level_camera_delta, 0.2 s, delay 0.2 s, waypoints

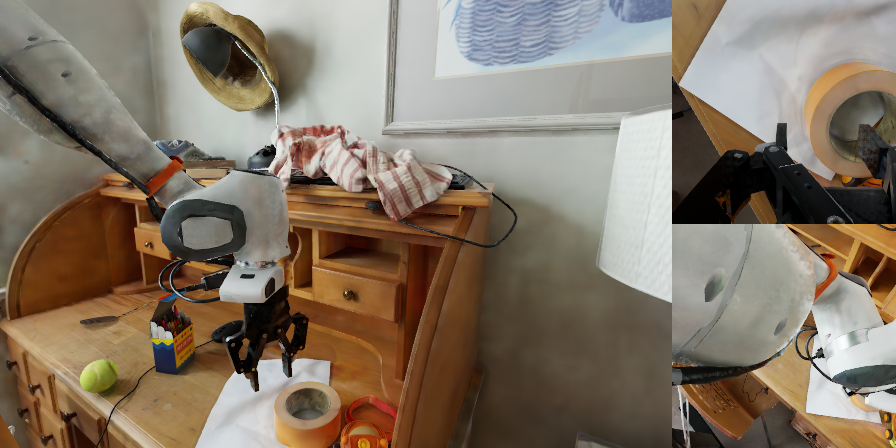R -108 365 500, 3 100 0, 82 -2 57, 56. Camera 478, 0 20 98, 100 0 0

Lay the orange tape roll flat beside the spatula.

R514510498499505503501
